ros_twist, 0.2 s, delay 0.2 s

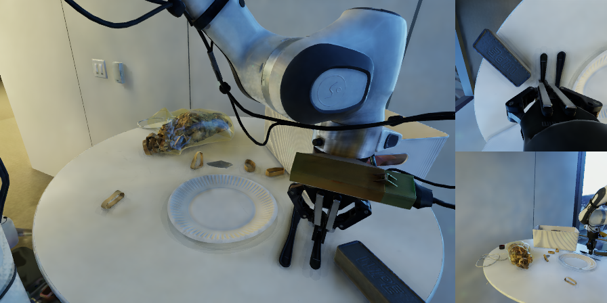R 325 -382 22, -1 -1 -100, 0 100 -1, 9. Camera -62 -355 346, 83 33 -44, 39 -92 4

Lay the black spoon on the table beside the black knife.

twist: {linear: {x: 0.001, y: 0.002, z: 0.000}, angular: {x: 0.00, y: 0.00, z: 0.00}}
gripper: {position: 0.000}
